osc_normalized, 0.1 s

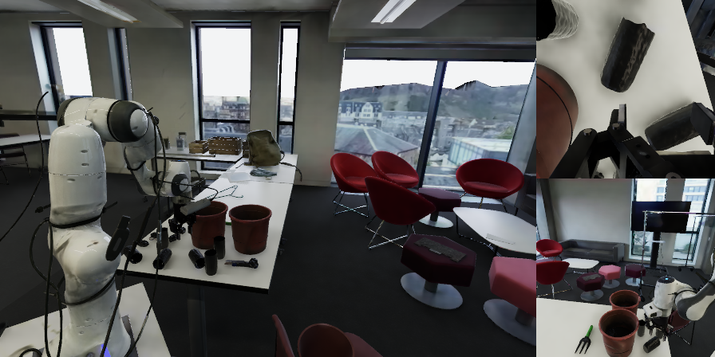R 352 343 150, 1 0 -100, -92 -40 -1, 64. Camera 38 -740 735, 56 78 -28, 82 -57 3

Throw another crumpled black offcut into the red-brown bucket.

[-0.040, 0.082, 0.000, 0.000, 0.000, 0.010, -0.48]
